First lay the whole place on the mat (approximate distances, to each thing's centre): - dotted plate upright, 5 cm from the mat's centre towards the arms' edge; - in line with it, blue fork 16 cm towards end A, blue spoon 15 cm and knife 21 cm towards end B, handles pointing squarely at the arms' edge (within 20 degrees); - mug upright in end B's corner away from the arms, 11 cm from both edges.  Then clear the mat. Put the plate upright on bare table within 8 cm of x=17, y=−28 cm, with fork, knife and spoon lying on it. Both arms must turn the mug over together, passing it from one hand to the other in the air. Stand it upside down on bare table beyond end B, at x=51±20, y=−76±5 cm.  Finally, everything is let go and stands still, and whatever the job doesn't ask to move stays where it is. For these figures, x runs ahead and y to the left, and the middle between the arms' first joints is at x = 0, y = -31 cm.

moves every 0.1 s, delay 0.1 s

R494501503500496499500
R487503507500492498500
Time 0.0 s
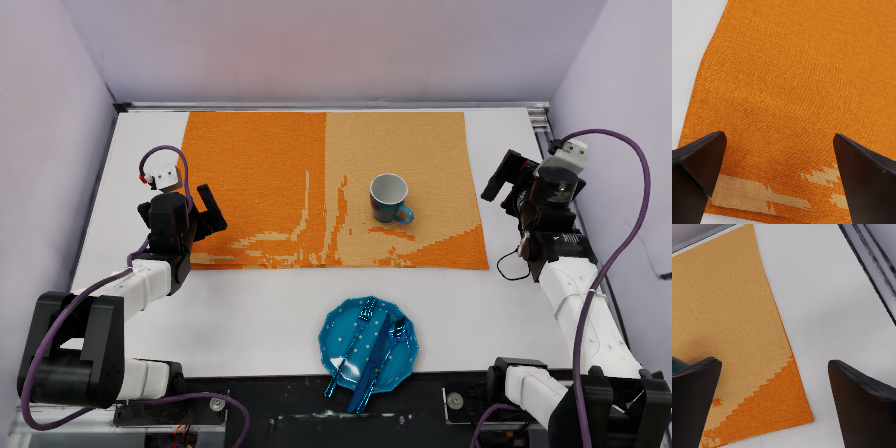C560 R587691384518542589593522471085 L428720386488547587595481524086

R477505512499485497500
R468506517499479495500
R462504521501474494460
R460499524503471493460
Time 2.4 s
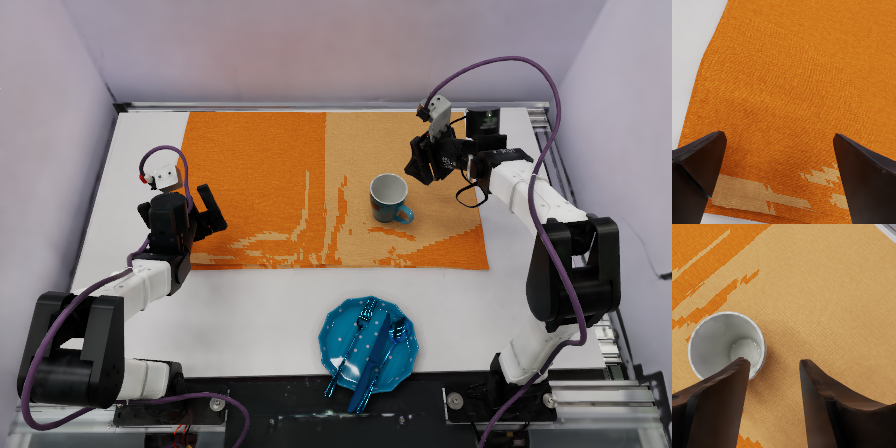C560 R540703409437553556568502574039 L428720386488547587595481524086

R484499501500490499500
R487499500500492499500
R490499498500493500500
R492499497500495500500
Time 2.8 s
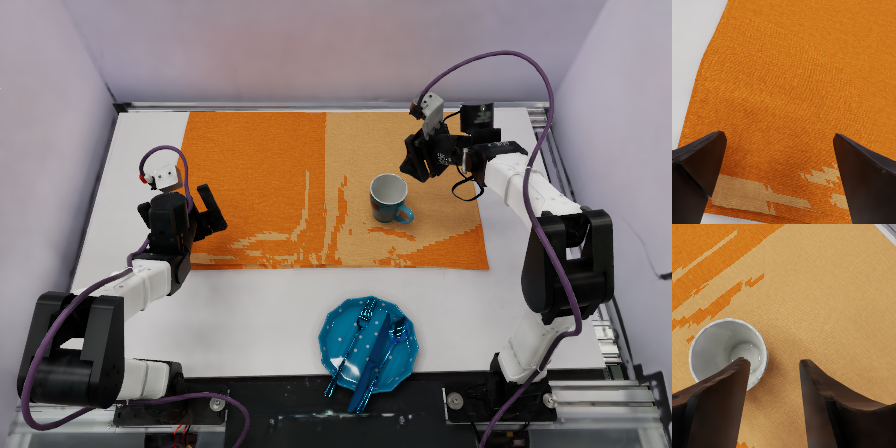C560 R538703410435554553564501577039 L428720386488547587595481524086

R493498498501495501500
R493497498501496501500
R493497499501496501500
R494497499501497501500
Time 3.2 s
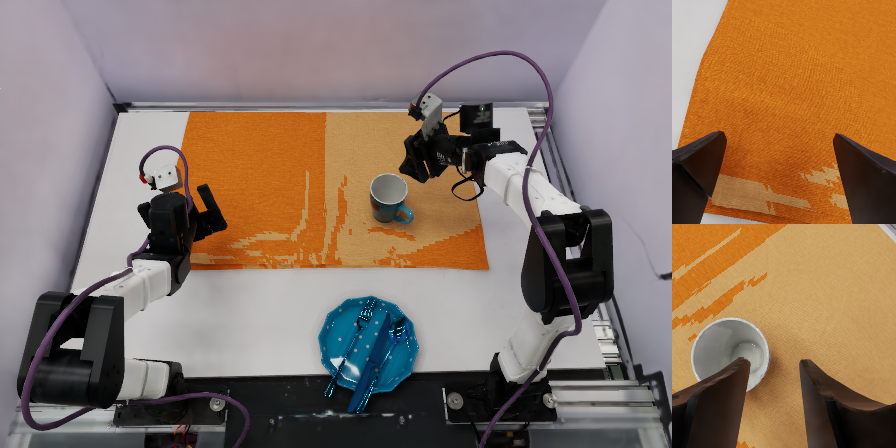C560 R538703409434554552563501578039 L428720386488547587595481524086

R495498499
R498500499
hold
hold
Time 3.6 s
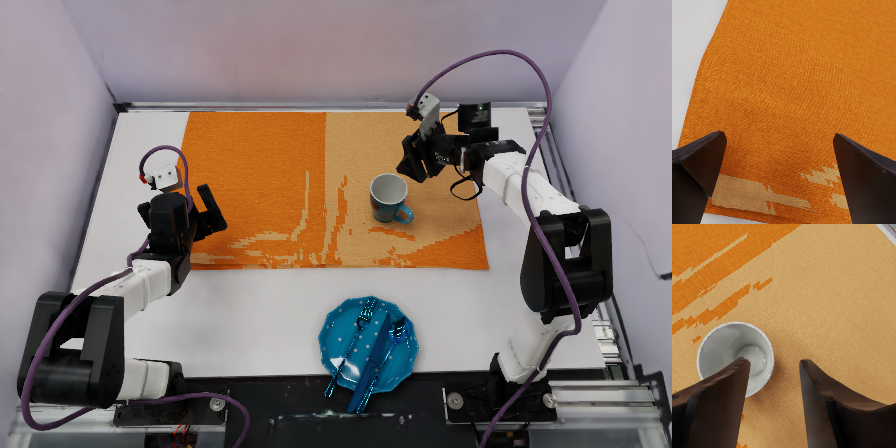C560 R536703409433554551561501579039 L428720386488547587595481524086

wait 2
R498509501
R496517502
R493526503
R492531503
R493531503
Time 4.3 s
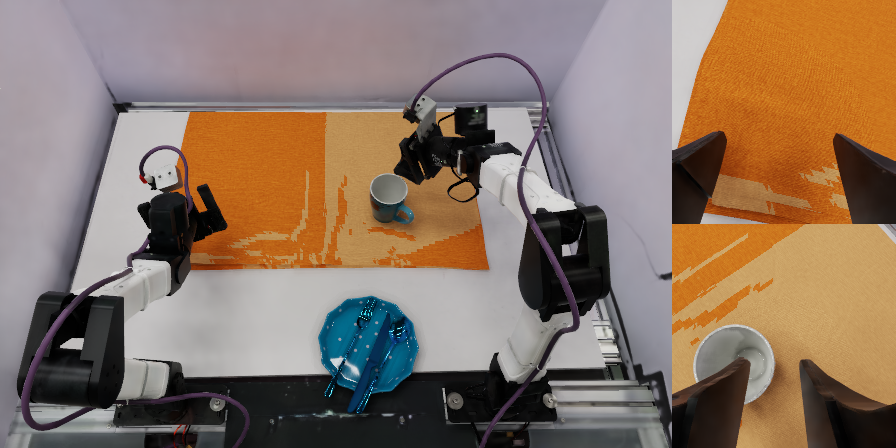C560 R535706409432553550560501580039 L428720386488547587595481524086

R496524504
R498518504
R499514504
R499514503500503499500
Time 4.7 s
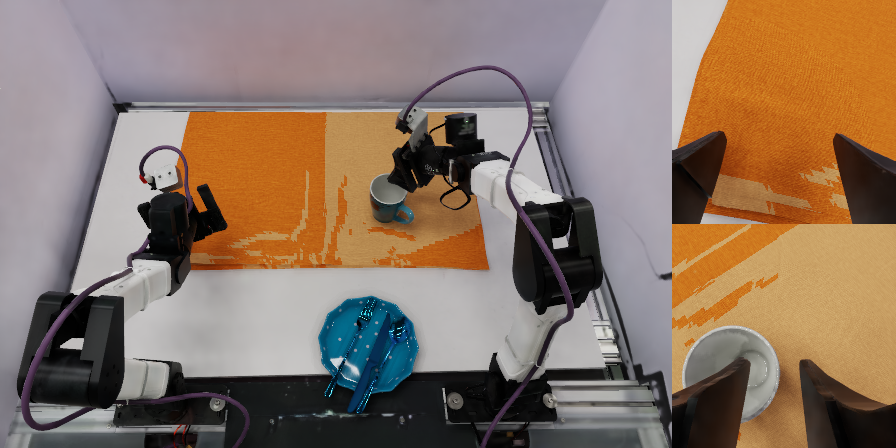C560 R532713410431553549558501581039 L428720386488547587595481524086

R499515502499503499500
R500517502499504499500
R501517501499504499500
R502515501499504499500
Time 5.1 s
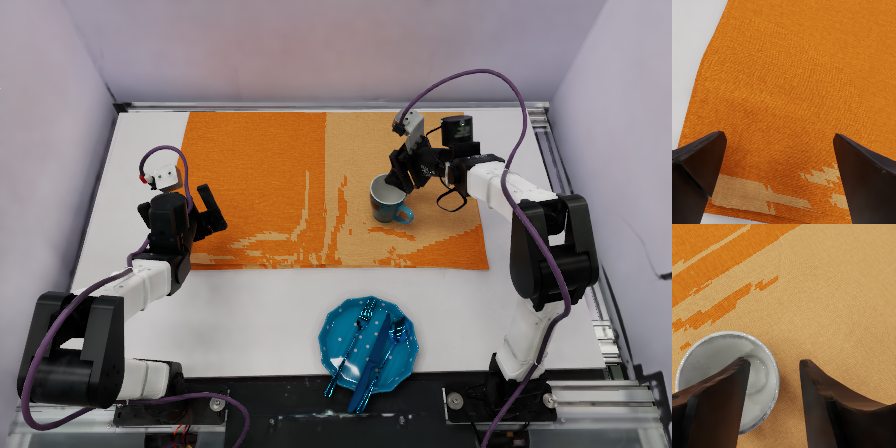C560 R531716410431553549558500582039 L428720386488547587595481524086

R502511501499504500500
R503508501499504500500
R503507500498504500500
R503507499498504499500
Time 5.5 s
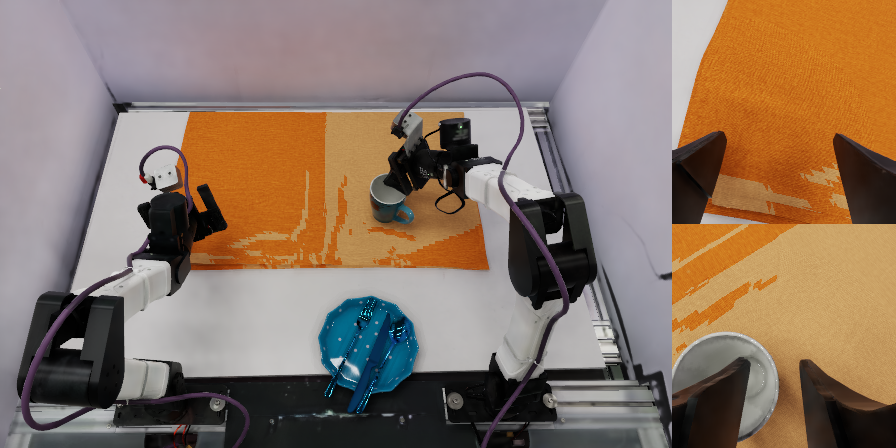C560 R531717411431553549558500582039 L428720386488547587595481524086

R503508499498504499500
R503507499498503499500
R502505499
R501501501
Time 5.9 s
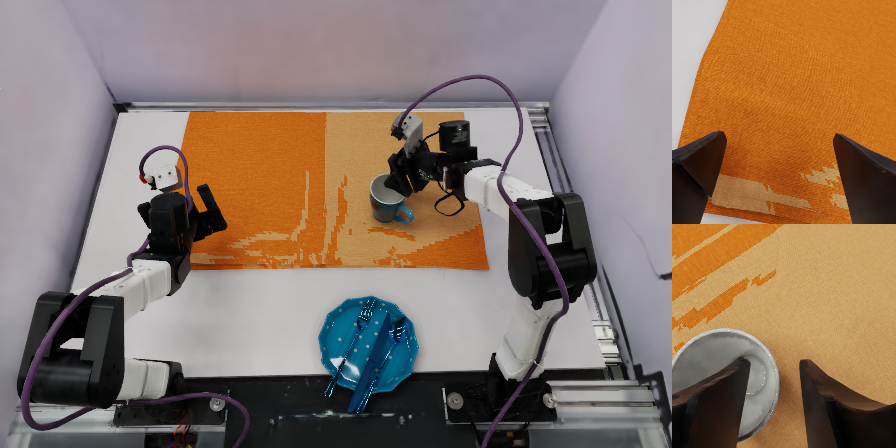C560 R531718410432554550560501580039 L428720386488547587595481524086

R501500501
hold
hold
hold
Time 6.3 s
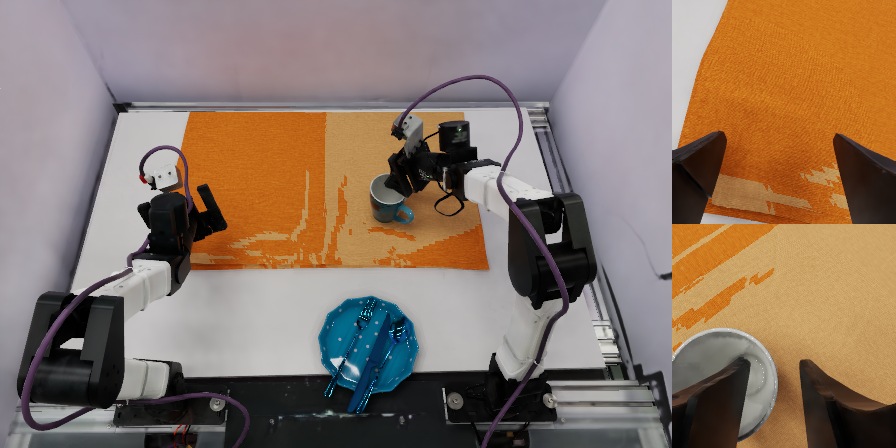C560 R532718411433554550561501580039 L428720386488547587595481524086

R500500500500500500460
R500500500500500500460
R500499500500500500475
R501500500500500500493
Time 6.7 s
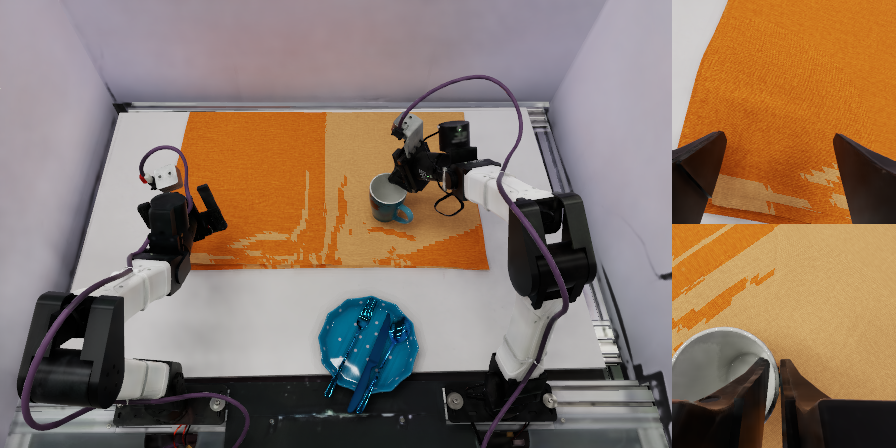C560 R531718411433554550561502579008 L428720386488547587595481524086

R501500500501500500493
R501500500501500500493
hold
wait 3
R501490499
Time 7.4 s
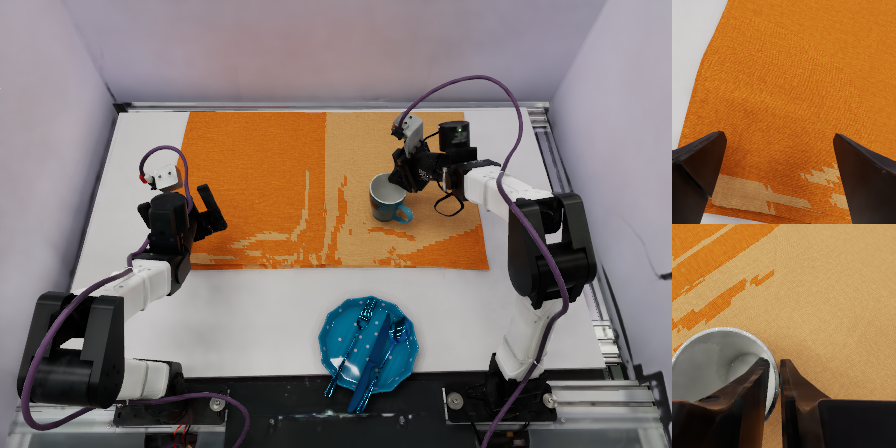C560 R531718411433554551561501579008 L428720386488547587595481524086

R501481499
R501462499
R501443499
R507428508501506500493
R505430511505505501493
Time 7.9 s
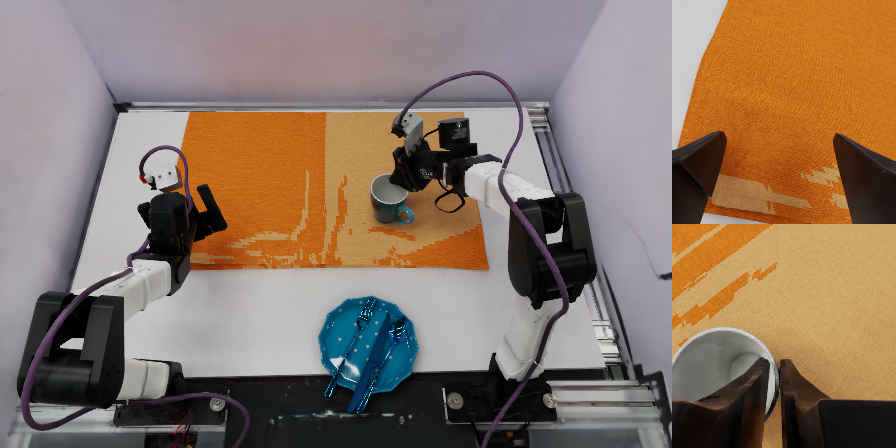C560 R532715410435559548562505578007 L428720386488547587595481524086

R511425517507510502493
R517441521505517502493
R523452527504523503493
R528460533505527503493
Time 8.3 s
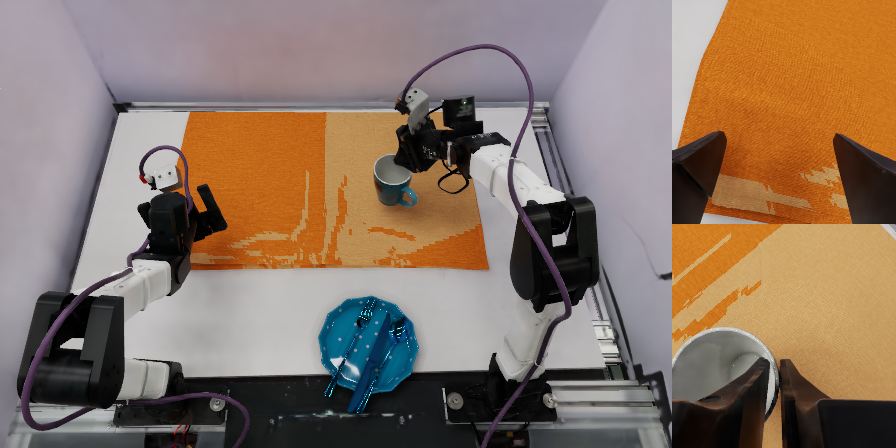C560 R535705416441559556570502571007 L428720386488547587595481524086

R531467537505529503493
R532469541506531503493
R532471545507532503493
R532474546507532503493
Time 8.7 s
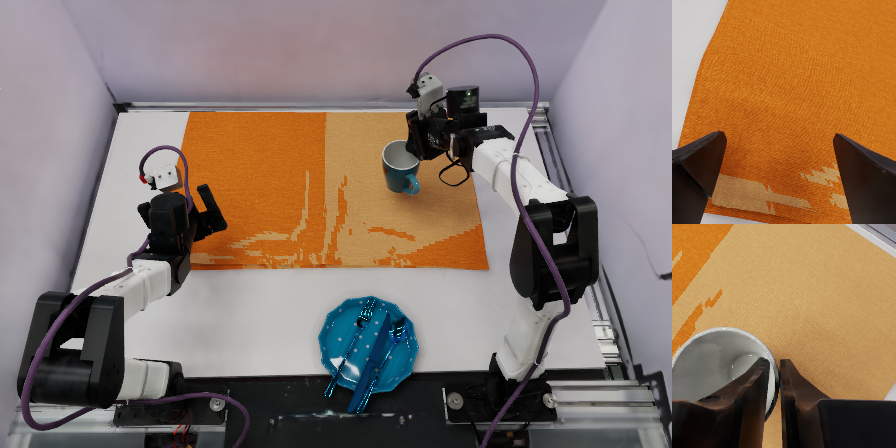C560 R542704423459561568586501551007 L428720386488547587595481524086

R532474546508532503493
R533471547509532503493
R534469546510533503493
R535468546510533503493
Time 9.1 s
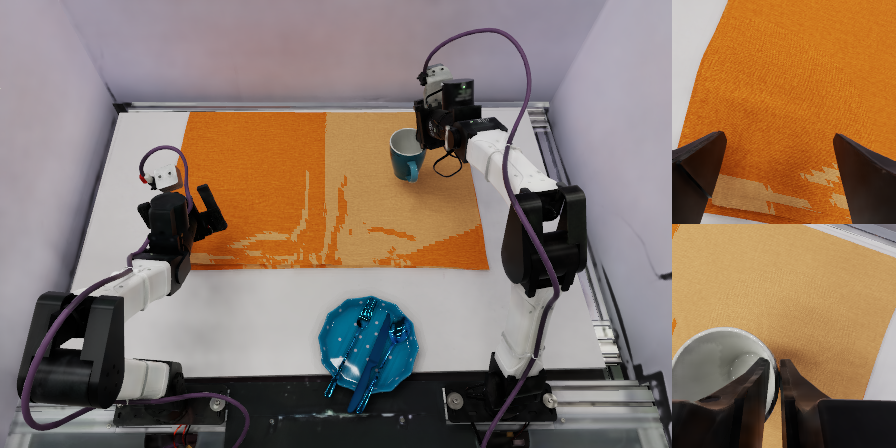C560 R548706431477562575595499530007 L428720386488547587595481524086

R536470544509533502493
R537472542508533502493
R539475539508534502493
R540483537507534502493
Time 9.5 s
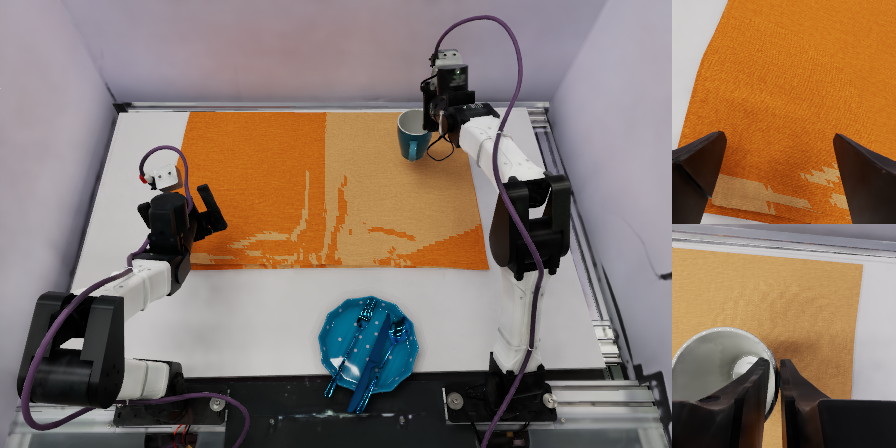C560 R555705443498560580600498504007 L428720386488547587595481524086

R541490535507534501493
R535500527507527501493
R528505517506521501493
R521504509506514501493
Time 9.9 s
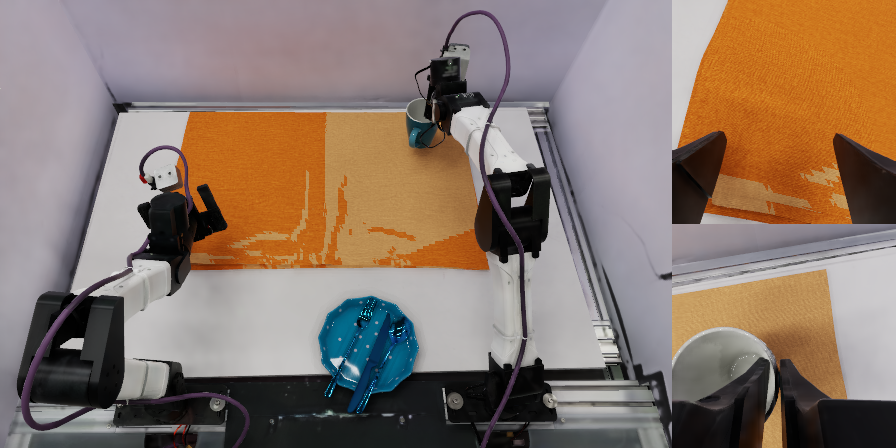C560 R563713453520560577597496478007 L428720386488547587595481524086

R516497509508511501493
R513490510509508501493
R512489512510507501493
R510488512510506502493
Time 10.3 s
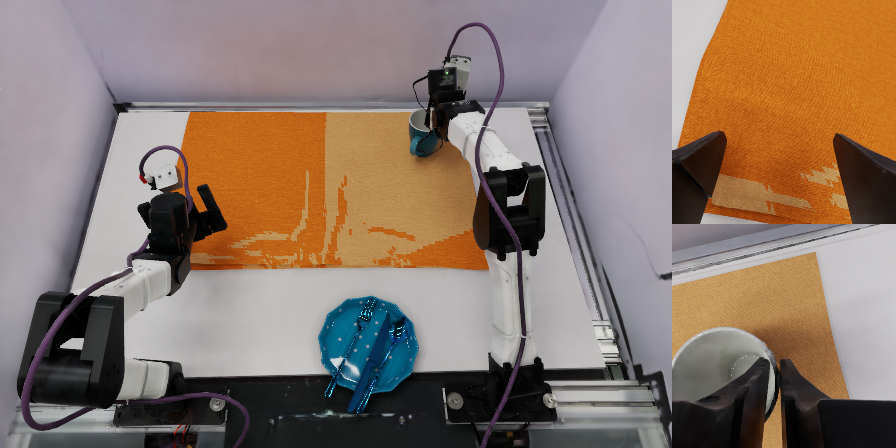C560 R565717452524560576596496473007 L428720386488547587595481524086

R510491511509506502493
R510493508507506501493
R510496506506505501493
R510499505505505500493
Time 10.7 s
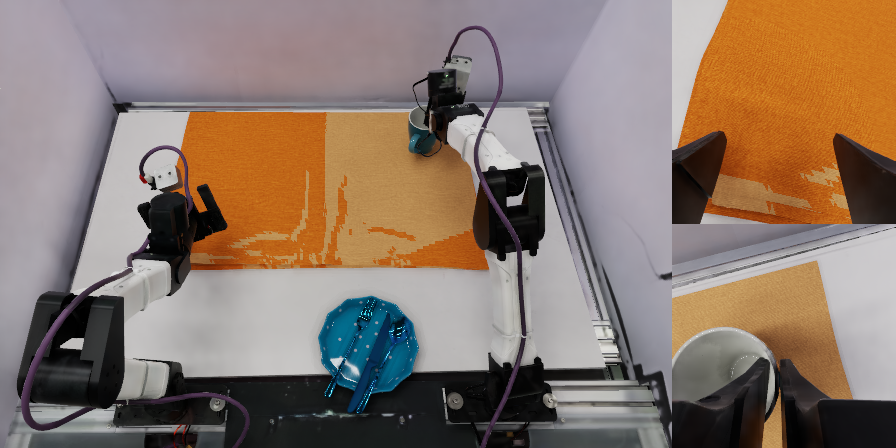C560 R565718454524557578596498472007 L428720386488547587595481524086

R510502504504504500493
R510501502502504500493
R510501500501504500493
R510501499500504500493
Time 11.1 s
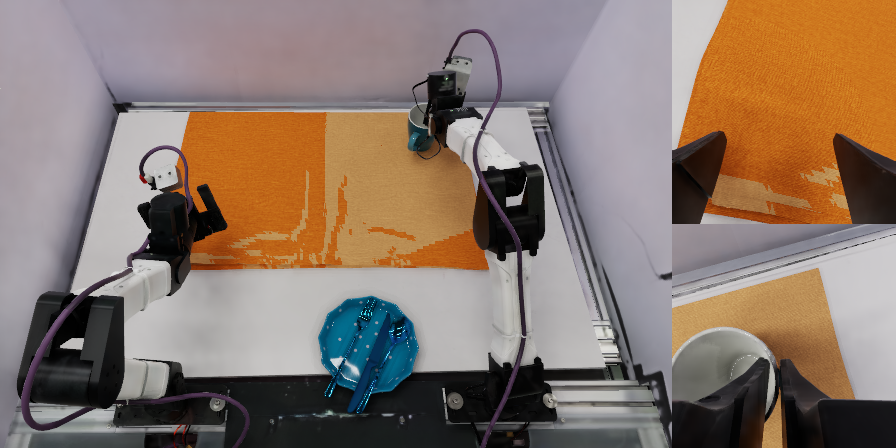C560 R565718455524555580596500471008 L428720386488547587595481524086

R511501499500504500493
R510501499500504500493
R510501499500504499493
R510501499500503499493
R509500499500503499493
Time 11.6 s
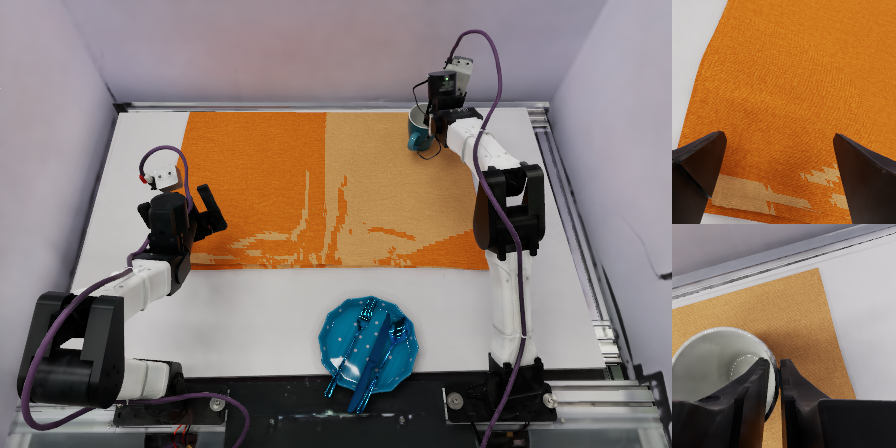C560 R565718455524554580596501470008 L428720386488547587595481524086

R509500499499503499493
R507500498
R506500498
R504500498
